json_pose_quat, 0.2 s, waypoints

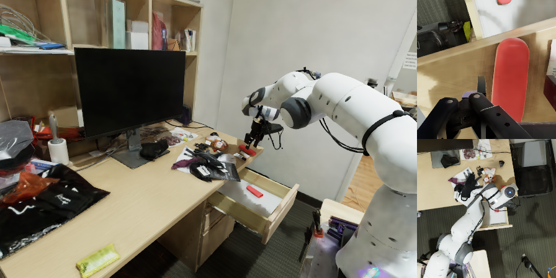R 572 559 40, 3 13 -99, -95 32 2, 62. Camera -580 163 603, 78 47 -42, 55 -83 11
{"arm": {"position": [0.572, 0.559, 0.040], "rotation": [0.048, -0.583, 0.810, 0.044], "gripper": 0.062}}

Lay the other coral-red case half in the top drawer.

{"arm": {"position": [0.578, 0.571, 0.016], "rotation": [0.068, -0.579, 0.811, 0.051]}}
